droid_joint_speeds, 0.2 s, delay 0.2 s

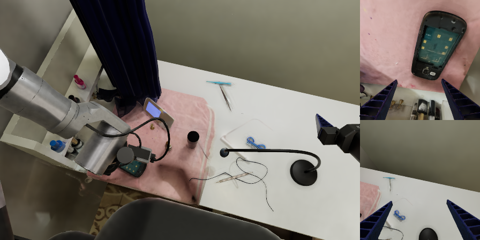R joints -17 -46 -28 -132 -60 90 -82, 439 -317 286, 79 22 -58, 26 -97 -2, 103. L joints 68 164 47 -129 62 50 73, 286 243 37, 14 17 -98, -99 0 -14, 85. Camera 140 -6 818, 36 9 -93, 23 -97 0

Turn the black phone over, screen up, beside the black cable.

[0.00, 0.00, 0.00, 0.00, 0.00, 0.00, 0.00, 0.00, -0.35, -0.05, -0.26, -0.17, -0.07, -0.06, -0.86, 0.18]
